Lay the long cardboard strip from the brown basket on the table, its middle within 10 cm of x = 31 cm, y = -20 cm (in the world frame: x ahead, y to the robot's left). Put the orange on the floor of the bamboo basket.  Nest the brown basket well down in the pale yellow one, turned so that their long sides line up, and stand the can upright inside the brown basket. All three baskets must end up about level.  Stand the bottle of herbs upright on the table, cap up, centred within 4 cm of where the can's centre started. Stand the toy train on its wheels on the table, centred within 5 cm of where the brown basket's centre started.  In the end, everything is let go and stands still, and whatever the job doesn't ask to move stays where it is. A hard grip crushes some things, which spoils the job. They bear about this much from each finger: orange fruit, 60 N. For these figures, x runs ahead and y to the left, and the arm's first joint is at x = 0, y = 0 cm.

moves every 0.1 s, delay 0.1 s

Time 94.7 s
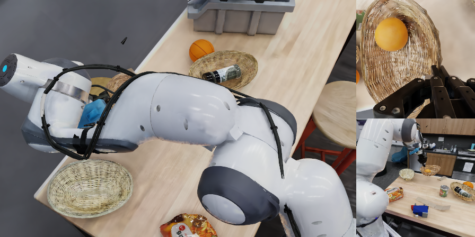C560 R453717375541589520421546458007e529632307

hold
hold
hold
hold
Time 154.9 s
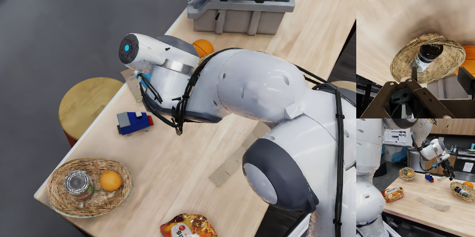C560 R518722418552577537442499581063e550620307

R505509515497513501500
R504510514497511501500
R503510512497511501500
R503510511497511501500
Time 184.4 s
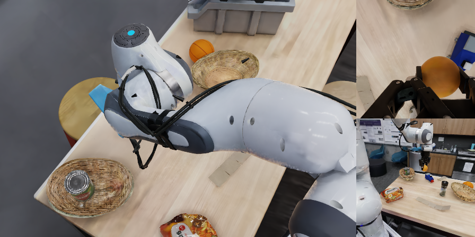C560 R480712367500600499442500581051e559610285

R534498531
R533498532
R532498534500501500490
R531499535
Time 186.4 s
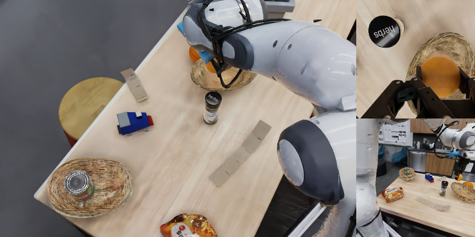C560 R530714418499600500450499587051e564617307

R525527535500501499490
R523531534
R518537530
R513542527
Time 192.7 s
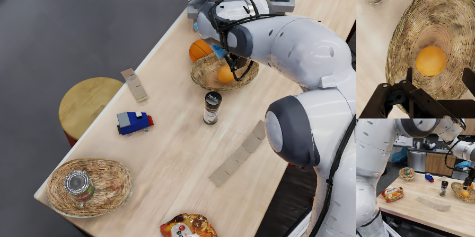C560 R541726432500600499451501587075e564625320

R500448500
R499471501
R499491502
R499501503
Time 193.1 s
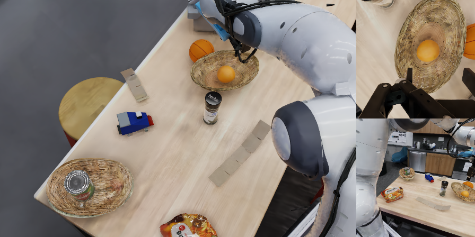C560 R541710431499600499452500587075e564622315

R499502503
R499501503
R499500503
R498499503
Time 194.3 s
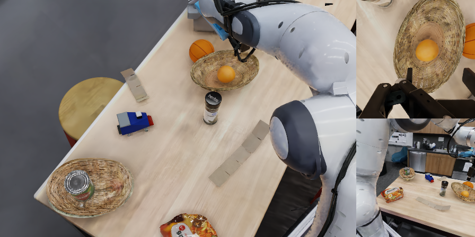C560 R541710432500600499452500588075e564622316

hold
hold
hold
hold
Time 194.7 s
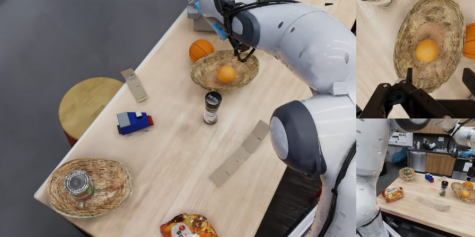C560 R541710432500600499452500588075e564622316

hold
hold
hold
hold
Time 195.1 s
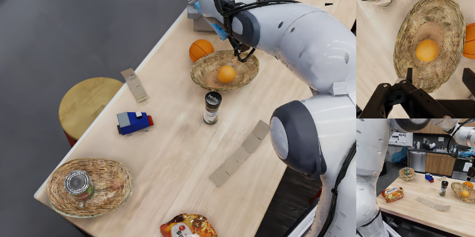C560 R541710432500600499452500588075e564622316

done
